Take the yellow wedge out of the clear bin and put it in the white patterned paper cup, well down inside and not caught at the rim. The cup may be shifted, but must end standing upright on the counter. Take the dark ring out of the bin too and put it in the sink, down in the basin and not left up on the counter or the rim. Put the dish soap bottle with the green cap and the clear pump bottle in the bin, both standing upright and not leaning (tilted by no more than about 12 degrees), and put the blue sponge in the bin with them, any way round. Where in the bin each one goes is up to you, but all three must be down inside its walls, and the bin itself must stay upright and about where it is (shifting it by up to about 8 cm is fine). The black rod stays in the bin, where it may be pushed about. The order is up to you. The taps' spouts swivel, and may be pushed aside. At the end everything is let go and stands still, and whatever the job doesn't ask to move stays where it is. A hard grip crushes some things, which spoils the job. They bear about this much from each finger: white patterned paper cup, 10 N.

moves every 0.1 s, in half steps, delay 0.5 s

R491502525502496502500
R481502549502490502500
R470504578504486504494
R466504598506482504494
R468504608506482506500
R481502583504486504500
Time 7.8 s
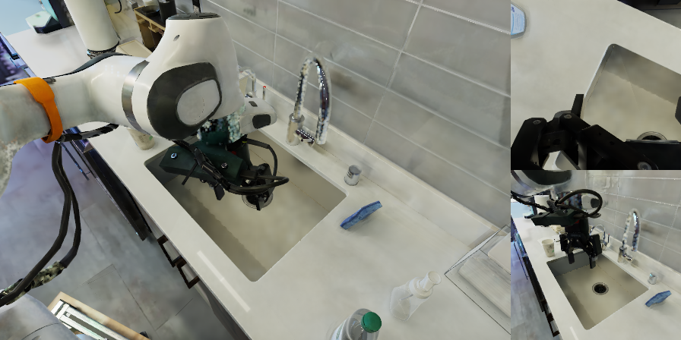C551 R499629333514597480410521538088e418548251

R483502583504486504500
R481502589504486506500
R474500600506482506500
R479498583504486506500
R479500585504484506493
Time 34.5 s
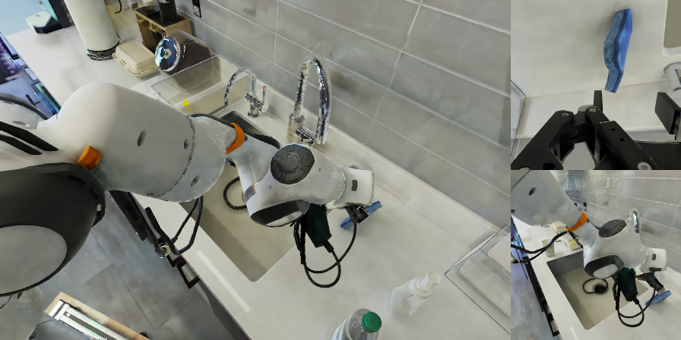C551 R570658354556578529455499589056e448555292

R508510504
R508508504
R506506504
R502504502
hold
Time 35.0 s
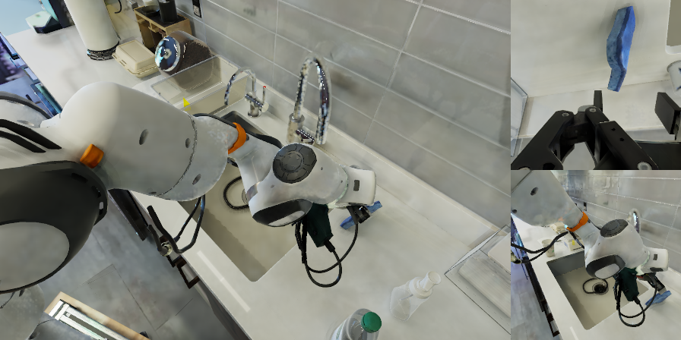C551 R571658353556578528456499590056e449555293

hold
hold
hold
hold
hold
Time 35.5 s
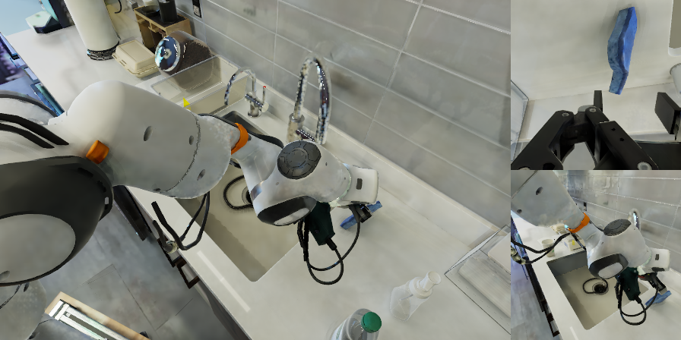C551 R572660354555579526456500590056e449556295

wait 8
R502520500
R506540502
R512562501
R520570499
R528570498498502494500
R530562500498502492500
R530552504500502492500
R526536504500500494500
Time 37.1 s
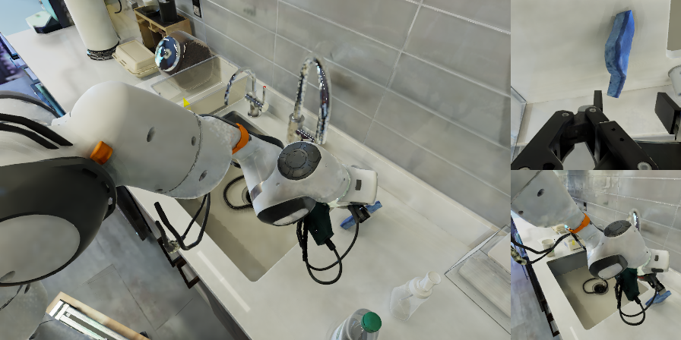C551 R571663355553580527456498590056e451557295

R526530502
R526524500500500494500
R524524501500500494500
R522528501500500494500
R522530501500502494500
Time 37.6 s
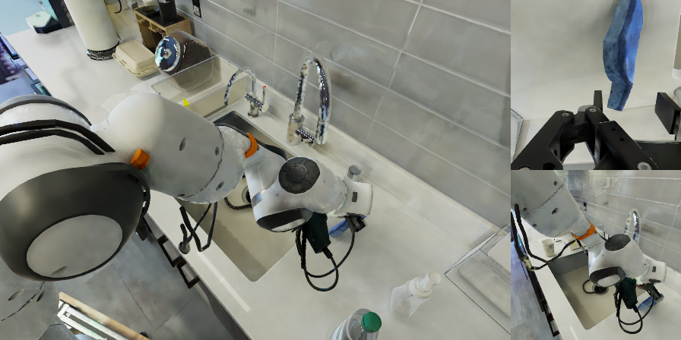C551 R572672355553580527457499590056e456560297

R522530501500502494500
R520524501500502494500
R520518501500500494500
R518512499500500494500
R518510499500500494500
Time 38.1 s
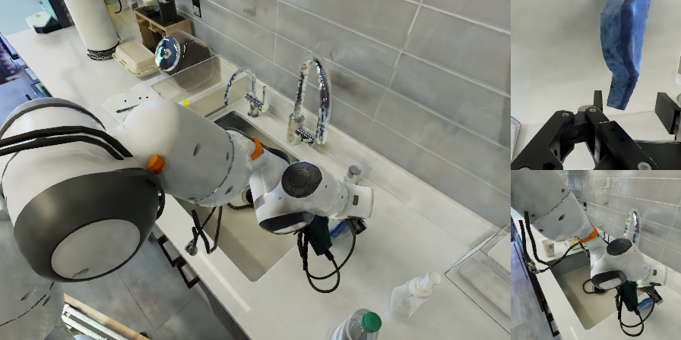C551 R573675355553580527457499590056e459562298

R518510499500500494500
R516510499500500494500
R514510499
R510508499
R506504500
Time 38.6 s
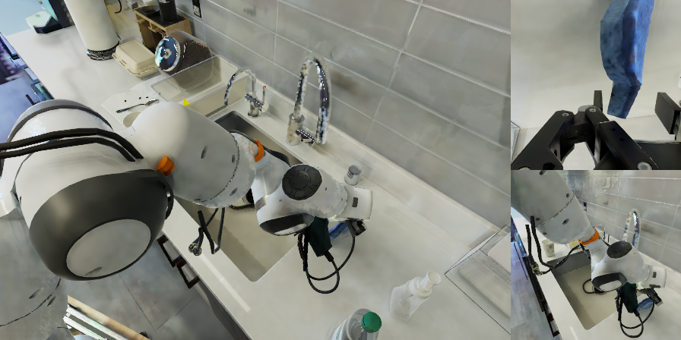C551 R574677355553580527457499590056e461563299

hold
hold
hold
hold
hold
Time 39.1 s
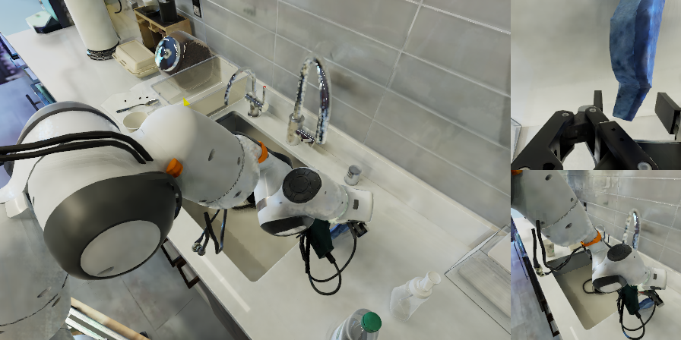C551 R576678355555579526457500590056e463564299

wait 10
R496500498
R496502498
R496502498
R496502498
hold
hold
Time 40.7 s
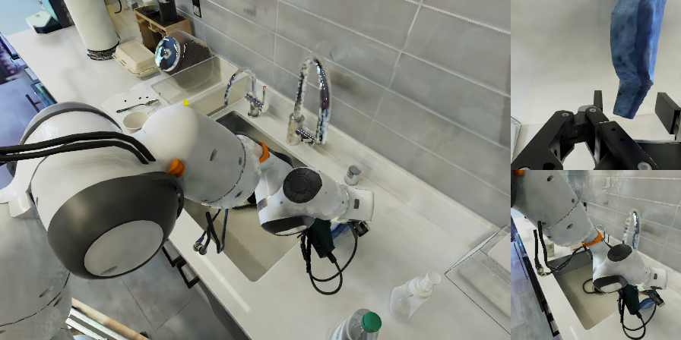C551 R576678355556579527457500590056e463564299

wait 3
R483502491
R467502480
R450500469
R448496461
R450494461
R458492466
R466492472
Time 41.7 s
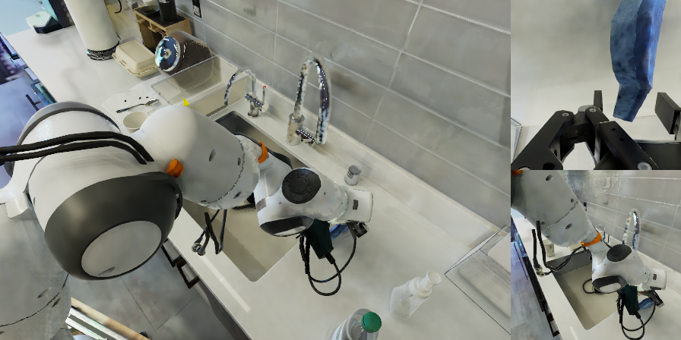C551 R574679354555579526457500590056e462563298

R479494481
R485494485
R489496487
R489496487
R489498487
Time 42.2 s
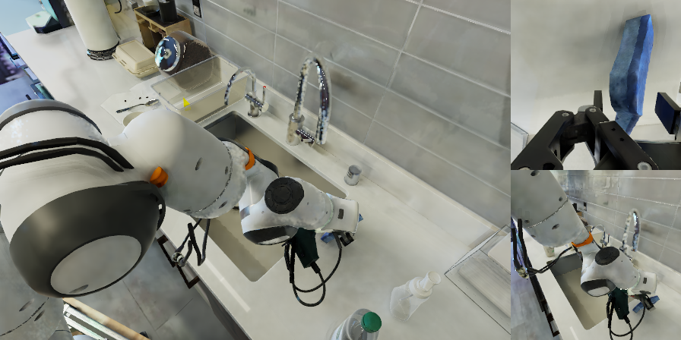C551 R565679348554580526457499590056e459560293

R487498487
R489496489
R495496490
R500496494
R504496498
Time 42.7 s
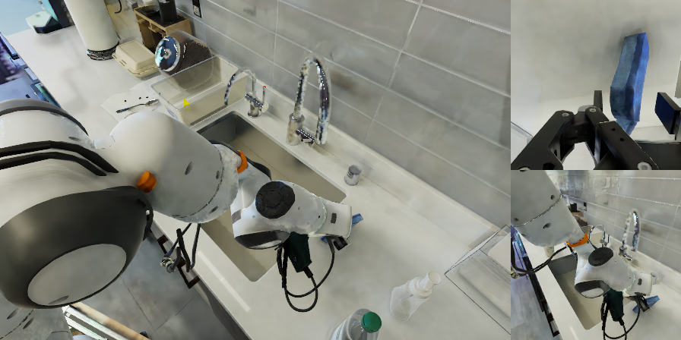C551 R562679346554580526457499590056e457558291

R506498500
R506498500
R506498500
R506500500
hold
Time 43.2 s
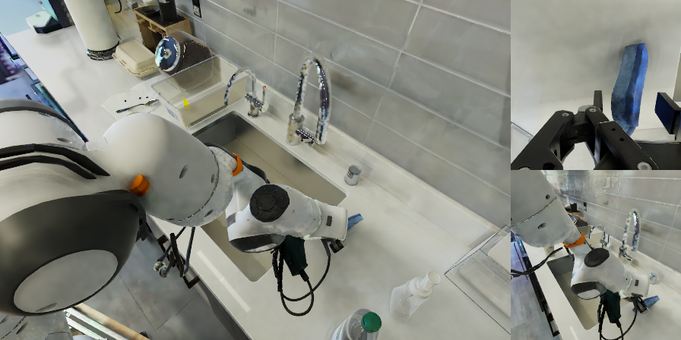C551 R560679345554580526457500590056e457557290

hold
hold
hold
hold
hold
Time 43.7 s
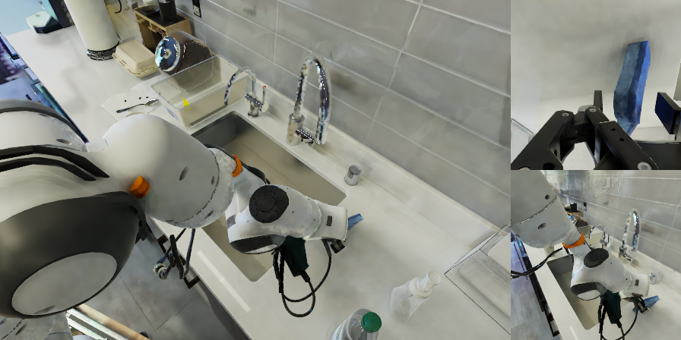C551 R561678344555579526456501590056e457557290

hold
hold
R502502500500498500460
R502502500500498500460
R502500500500498500460
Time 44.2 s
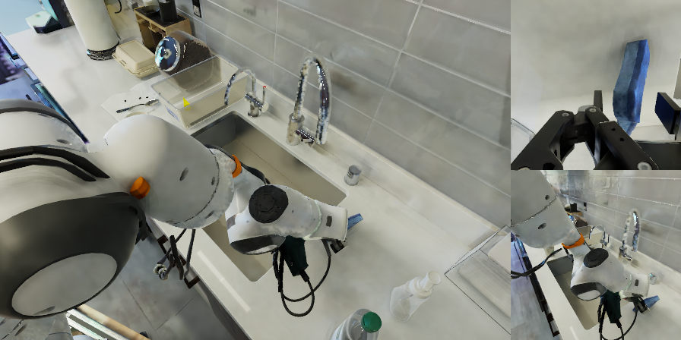C551 R560678345555579527457500590056e457557290

R502500500500500500460
R500498502500500500466
R498498502500500500476
R498502500500500500485
R498502498500500502486
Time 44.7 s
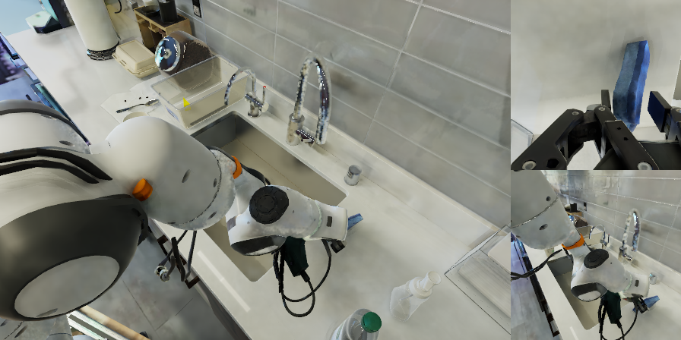C551 R561678345555579527456500590033e457557289

R498502498500500502486
R498502500500500500486
hold
hold
hold
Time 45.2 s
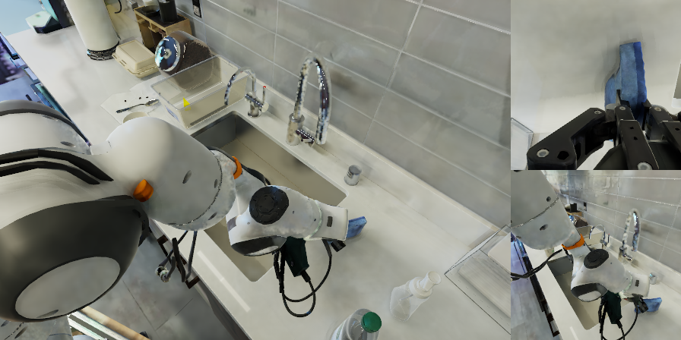C551 R561678345556579527456500590013e456557290

hold
R494474502
R488446507
R463442520
R440442538
R438456540500494504490
R432470538500494504490
R447480523500494504490
R465486510500494504490
R453490517500494504490
R437490526
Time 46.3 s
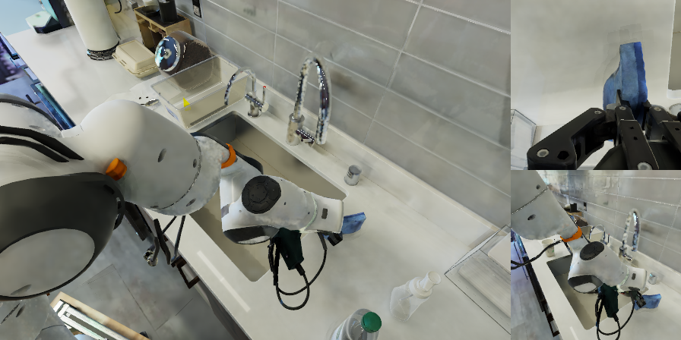C551 R556672348557578526458501591013e450555292

R418490541500494504490
R426492542500494502490
R425496546
R428500542
R426500542
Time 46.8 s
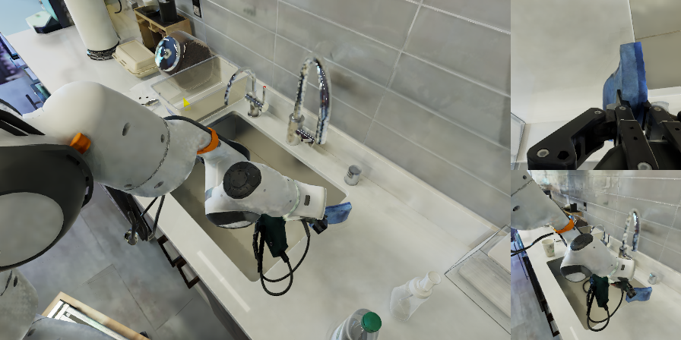C551 R547670353557578526458500591013e439554296

R442498533
R440494538
R438494540
R428492544e380532533
R444490535e397528526
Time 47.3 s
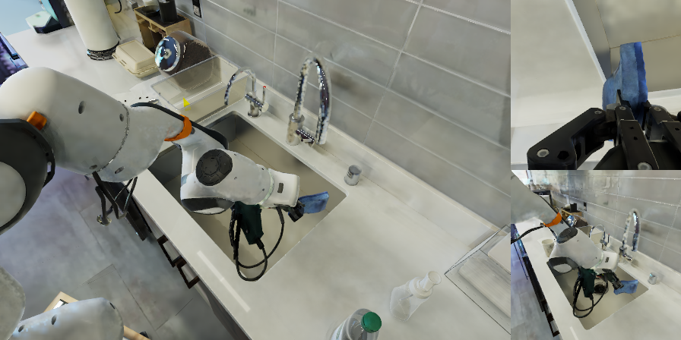C551 R534669361555579528455499589013e429554298

R442488535
R438486536
R432482542498500498490
R446480535
R444476537e382554505
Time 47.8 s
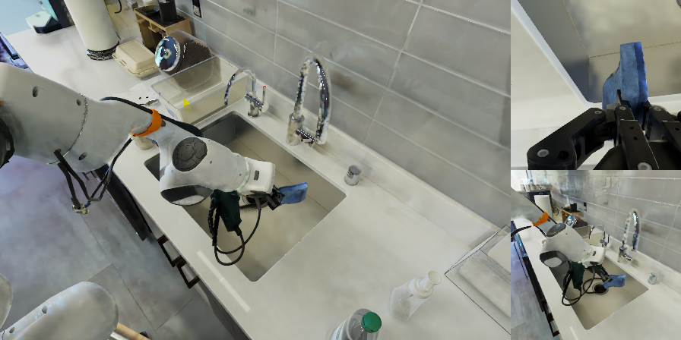C551 R520669370554579529454499589013e412557303

R440472540
R431468548
R444466543
R441462550502498496490
R439458552
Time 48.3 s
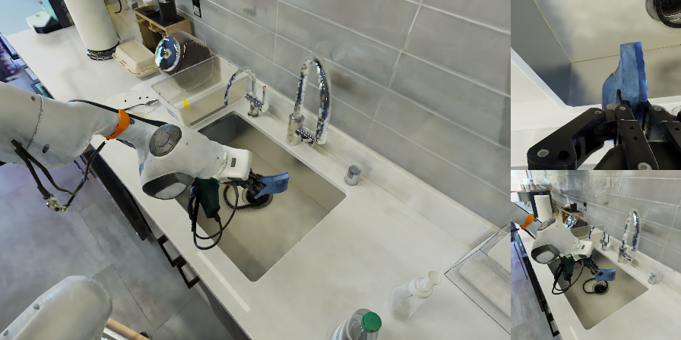C551 R509669377554579529454499589013e397562305

R431454558502494498490
R443458549
R441456552502494498490
R437454554500494500490
R430450562502492500490
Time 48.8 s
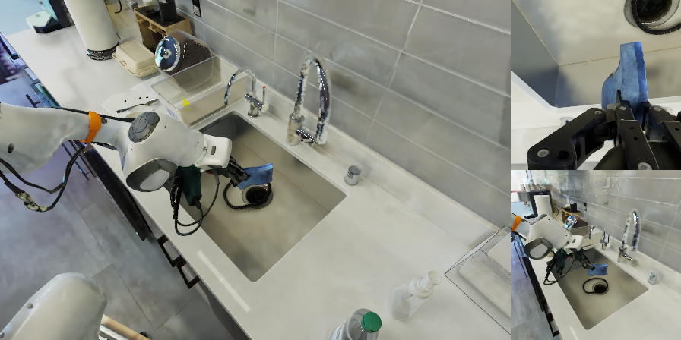C551 R497666385554579529453500588013e381571303

R441454552502494500490e462520474
R437452552502492500490
R435450554502492502490
R427444560502492502490
R439450552502494502490
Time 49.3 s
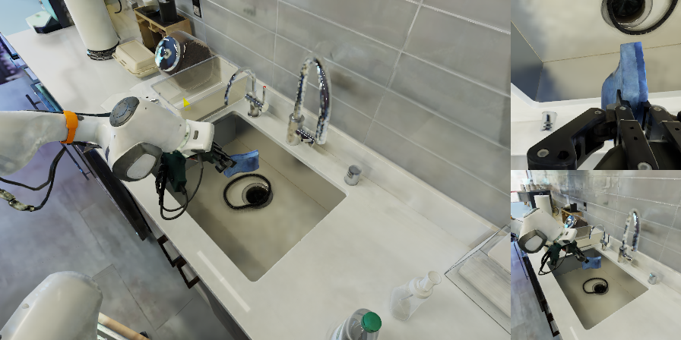C551 R487661394554578531450500586013e373575300

R437448552502494502490
R435446554500492502490
R429438560500492502490
R441446550500494502490
R439446556502492500490
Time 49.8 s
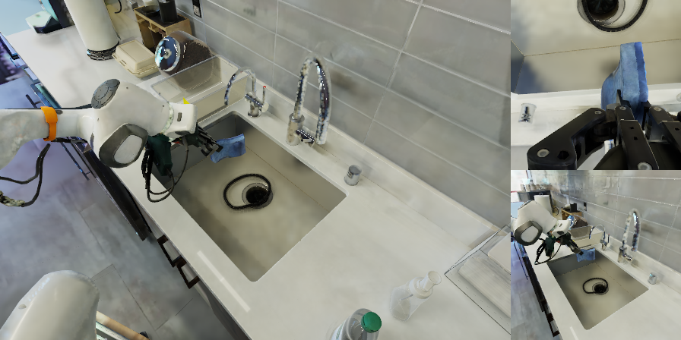C551 R478655402553578534446500584013e369578297

R437446560502492500490
R432442568502492500490
R443450555500494502490
R447450561500492502490e500506508
R452452569500492502490
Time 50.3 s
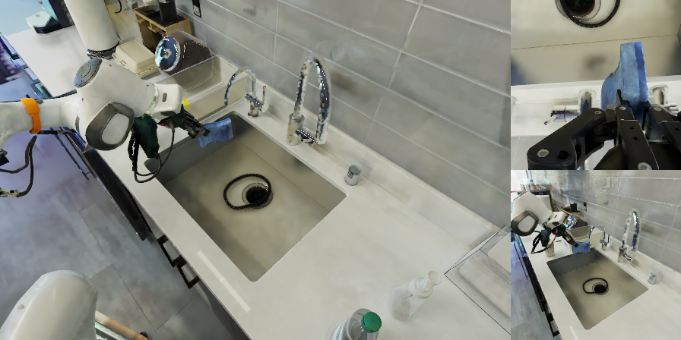C551 R469649411551578536443499582013e366580296

R451450583500490502490
R458460571500492502490
R462466578500492502490
R463472586500492502490
R462472600500492502490
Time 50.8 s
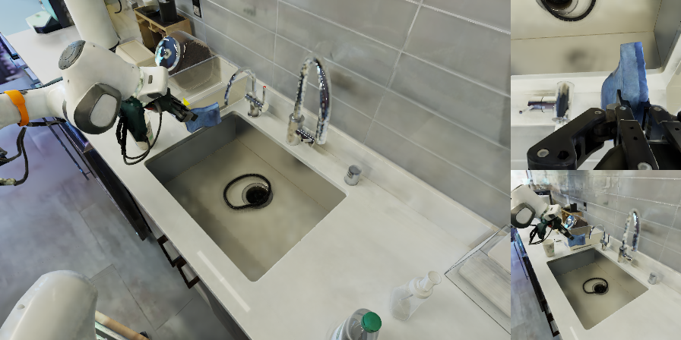C551 R459642422550577539439499579013e366581297

R467474584500494502490
R473478588
R477480593500496500490
R478482605e540520568
R481484587500496500490e535516556
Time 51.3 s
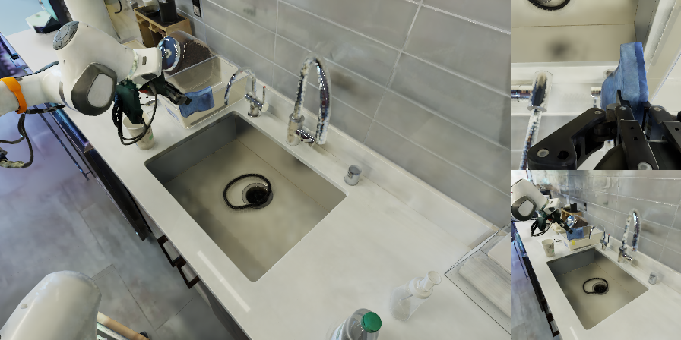C551 R455638433548577542435499576013e368582302

R485486591
R488488595500494502490
R488490607500494502490
R489488587
R493492591
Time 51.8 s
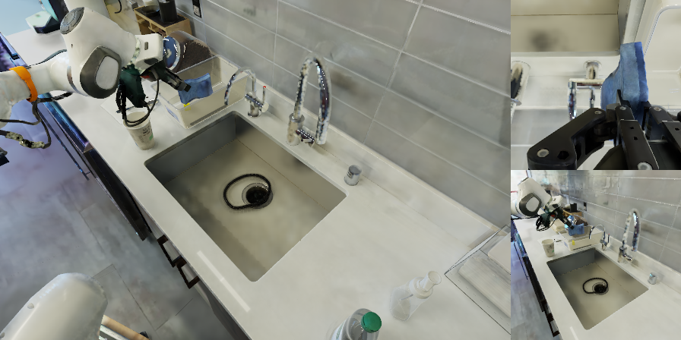C551 R453638448548577543434499575013e374585312

R495494594500494500490
R494498605500494500490
R491494587500494500490
R493494589500494500490
R489492585500494500490
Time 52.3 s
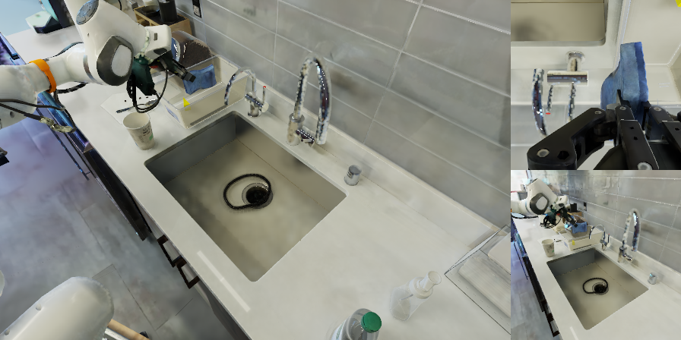C551 R456640463546577544433498574013e383591324

R485492585500494502490
R484490577500494500490
R484490569500494500490
R477486551500494500490
R474484544500494500490
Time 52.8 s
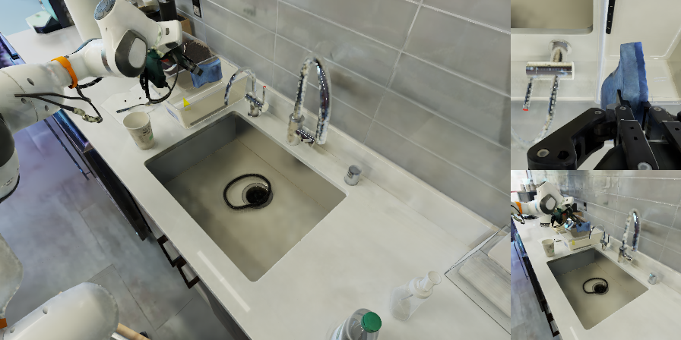C551 R459642475546577544432498573013e391597333

R470482538500494500490
R470482536498494502490
R472482536498494502490
R474482534500494500490
R476482533
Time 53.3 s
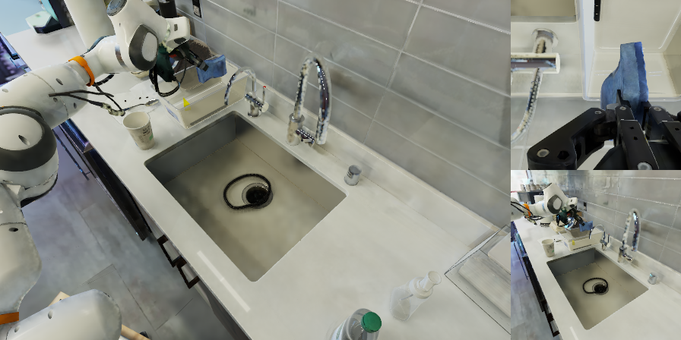C551 R462644484546577545432498573013e402604340

R474484530
R469484524
R467482518
R467480512
R467478510
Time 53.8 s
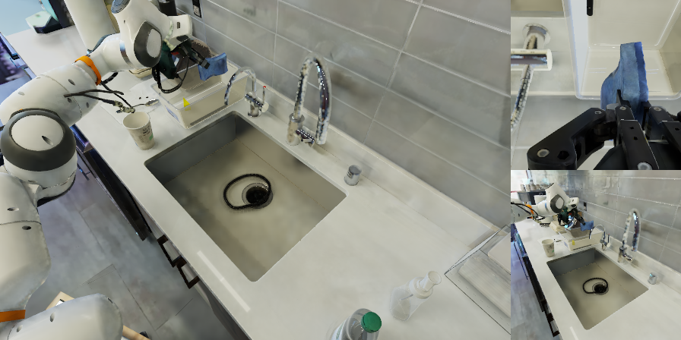C551 R463645488545577545431498573013e407607342

R466478508
R468480508
R472482506
R484486503
R494492500
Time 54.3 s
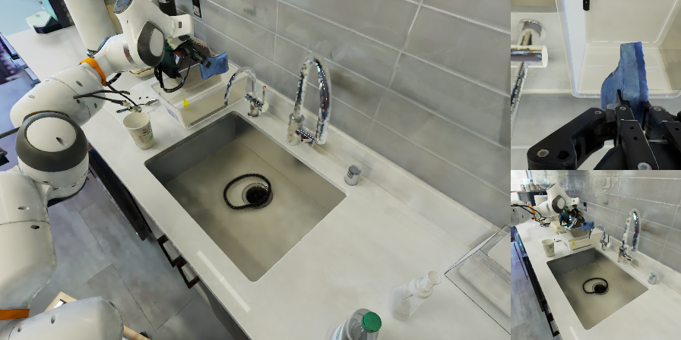C551 R463645490545577546431498572013e410609343

R502494498
R504496498
R504498498
hold
hold
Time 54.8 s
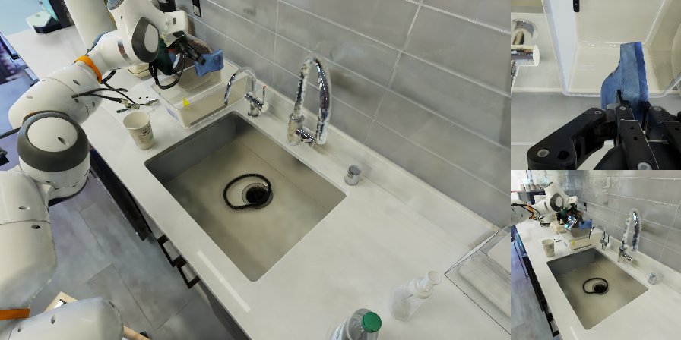C551 R458643491544577546429498571013e411609344

hold
hold
R498522498
R498546498498500500490
R498576498
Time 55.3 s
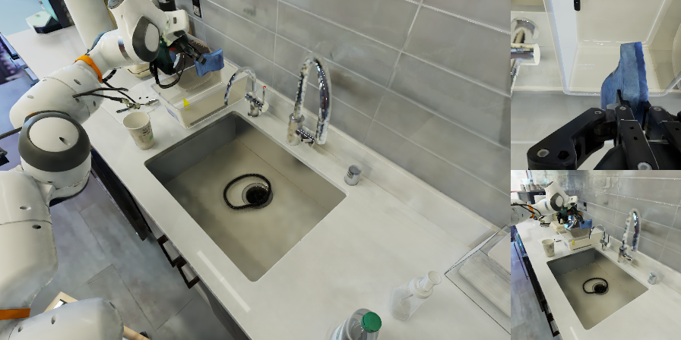C551 R459643491544577546430498571013e411610344

R498602498496500502490
R496608500
R496604506
R496594508504498502490
R496580508
R496566506504498502490
R496548506
R494540508506498504490
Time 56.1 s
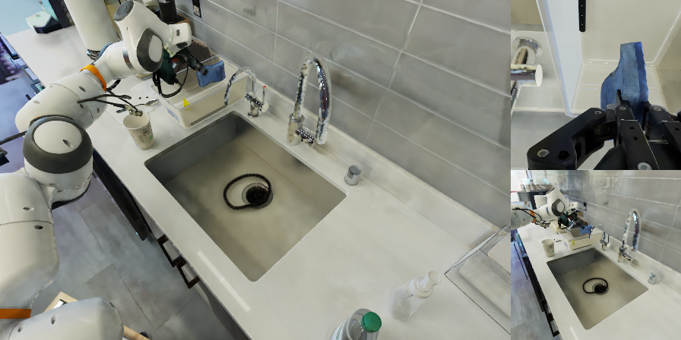C551 R459657490545579542430501572013e410613344

R494536508506498504490
R496534508506498504490
R498534508506498504490
R499530510506498504490
R499530510506498504490
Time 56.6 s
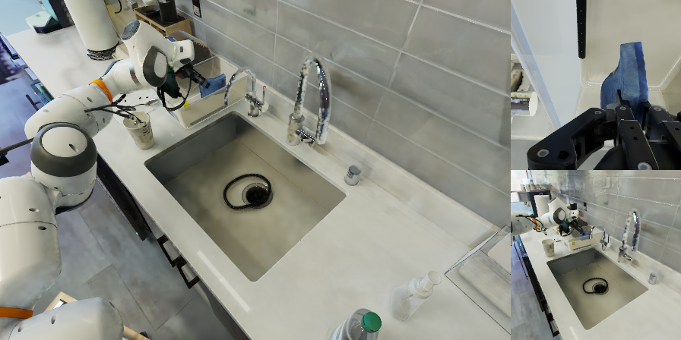C551 R459668490545579541430503571013e410618345

R499530510508498504490
R499530512508498504490
R501526510508498504490
R501522510506498502490
R501516510506498504490
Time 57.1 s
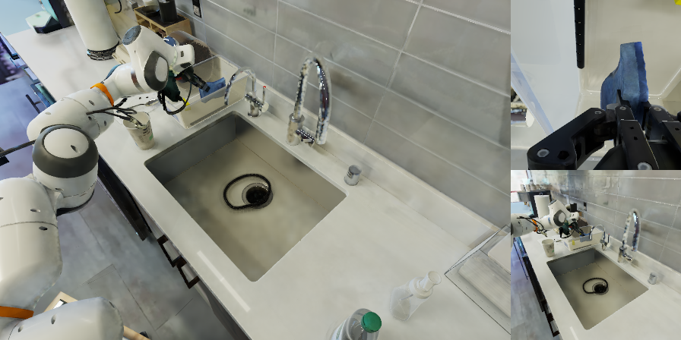C551 R459671489545580540430503571013e410620345

R501514510506498504490
R501512510506498504490
R501512510508498504490
R500512508506498502490
R500510504
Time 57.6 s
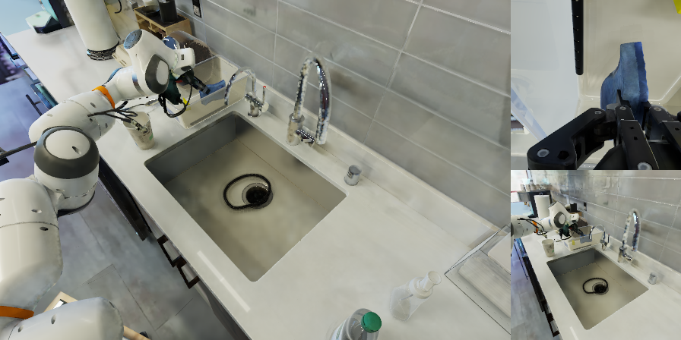C551 R459674489545580540430503571013e410621345

R500506502
hold
hold
R498496498
hold
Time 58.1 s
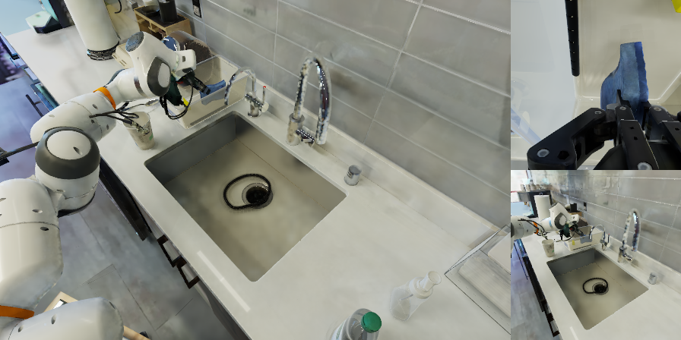C551 R459675491544579543430500571013e410621345

hold
hold
hold
hold
hold
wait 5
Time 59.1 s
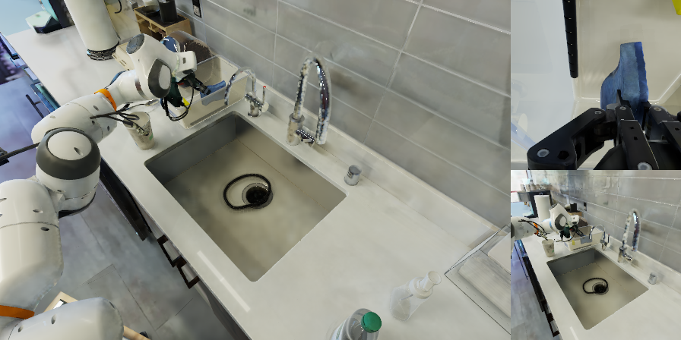C551 R459675491544579543429500571013e409622345

hold
hold
hold
hold
R500502500500502500523
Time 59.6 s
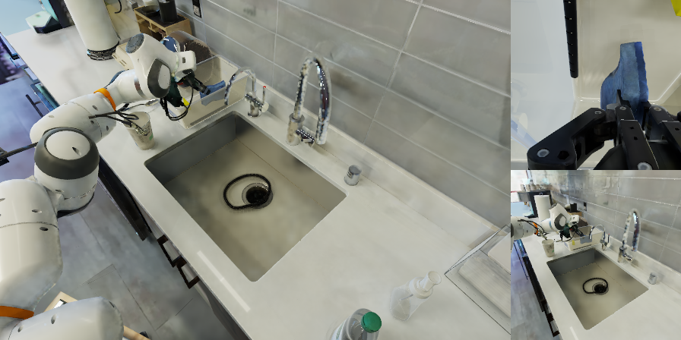C551 R459675491544579543429500571013e409621345

R500502500500502500523
R500502500500502500523
R500502500500502500515
R500502500500502500505
hold
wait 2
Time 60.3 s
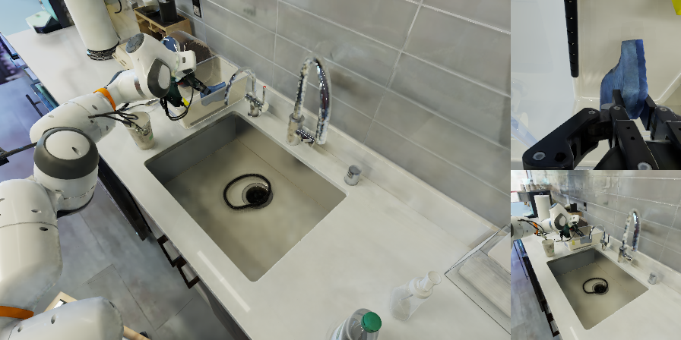C551 R459675491544579543429500571031e409621345

hold
hold
hold
hold
hold
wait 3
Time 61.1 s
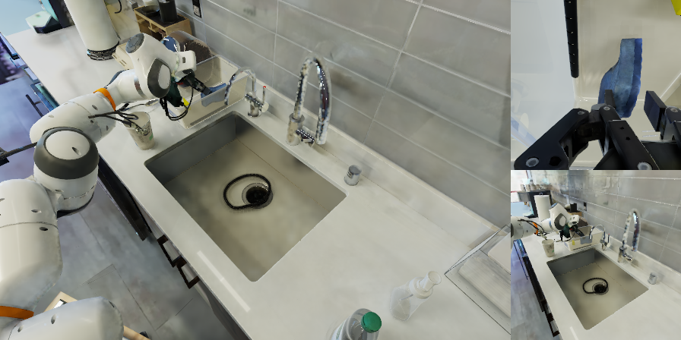C551 R459675491544579543430500571036e409621345

hold
hold
R504500502
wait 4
R496474496
R489452489
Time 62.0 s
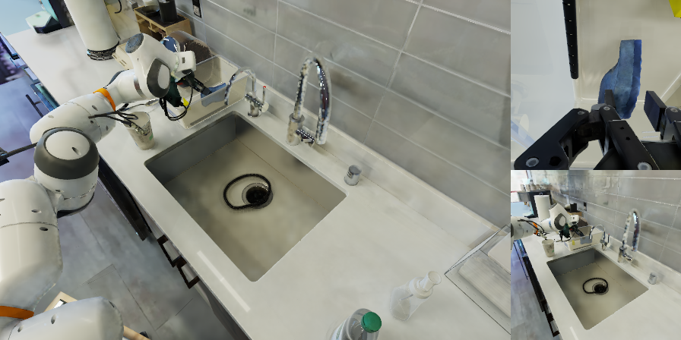C551 R459675491544579543430500571036e409621345

R472418474
R453394457
R449412451491486511500
R455444449483472515500
R465478450479460521500
R469502454477454525500
R463514458478452527504
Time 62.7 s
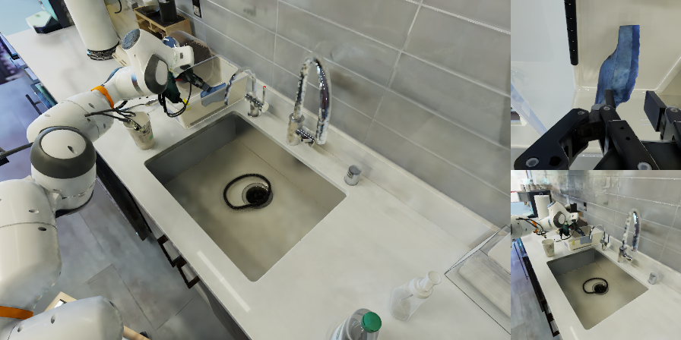C551 R457666491546577545430500572036e407618344

R456514463478448527500
R448512465480448527506
R444510467482446529500
R442510469482446529500e543444487
R440510469482446529500e548452491
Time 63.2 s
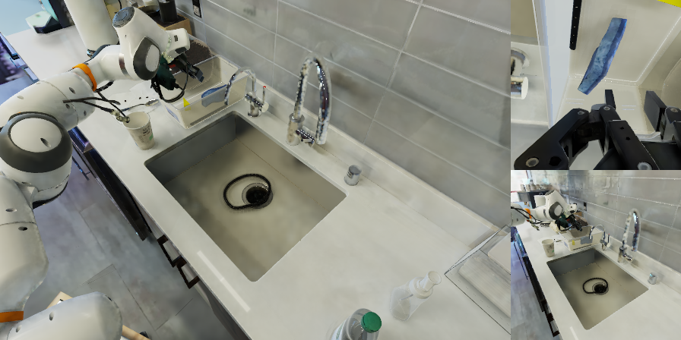C551 R453658485531584544417501556038e404606341

R440506473484446527500
R445500477485450523500
R451496483489458519500
R453498487493462516505
R453500489493464516505
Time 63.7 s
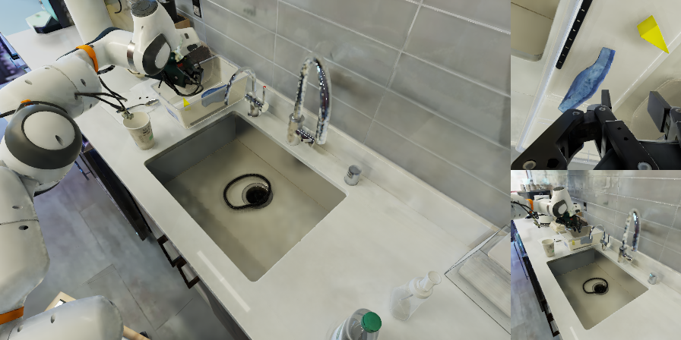C551 R448660481510592538406496534043e410600340

R451502489493464516500
R458500494495470514500
R462500496497472514500
R464502500497474512500
R468506502499478510500
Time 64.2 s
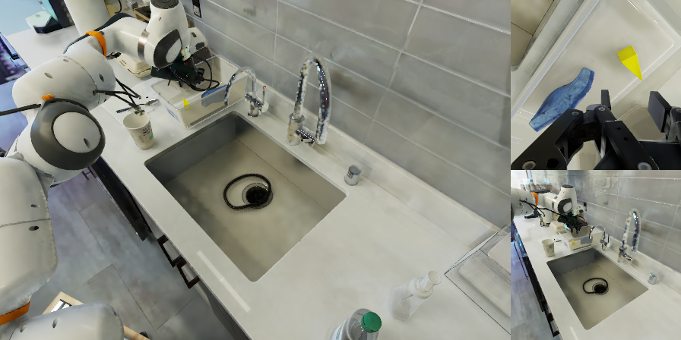C551 R444661477493595530402489514048e418598341

R470508508500484508500
R473510510502488506500
R473508510504488506500
R472506508504490506500
R472504508504490506500
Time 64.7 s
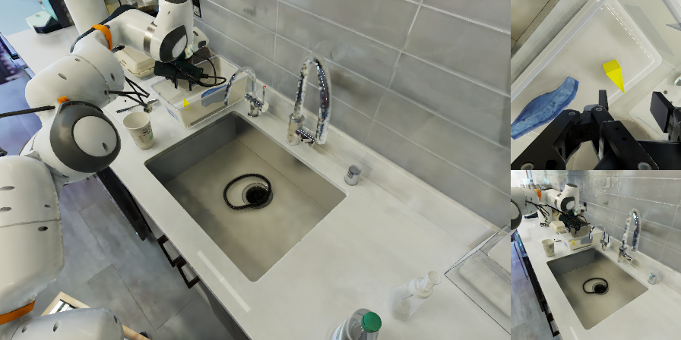C551 R441660475484596524401483502048e422600342

R478504507504492506500
R488502505502496504500
R496500504
hold
hold
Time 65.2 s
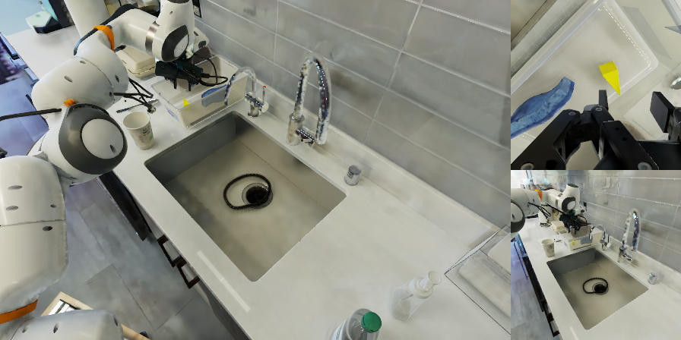C551 R439660475482596523402482499048e424601343

hold
hold
hold
R500502506504492496500
R501502512508486492500
